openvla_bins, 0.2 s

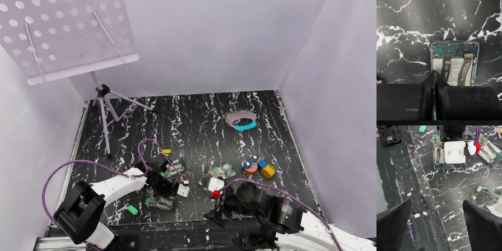R 70 269 740, -83 7 55, 30 -78 55, 78. L -84 300 946, 50 59 64, -24 80 -55, 0. Camera 974, -3 -56 -83

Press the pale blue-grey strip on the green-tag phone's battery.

128 128 128 128 128 128 212 133 115 118 138 137 122 0
